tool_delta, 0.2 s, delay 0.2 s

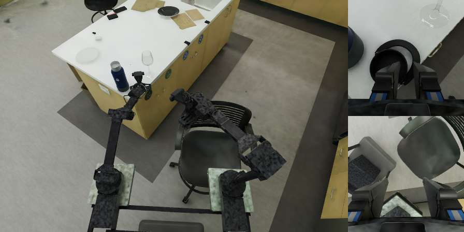R 85 813 434, -5 100 0, 70 3 71, 68. L -245 1086 894, -12 67 73, 99 1 16, 23. Camera 1112, 0 86 51, 100 0 0

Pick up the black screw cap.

R500500500500500500501 L500498502500500499495
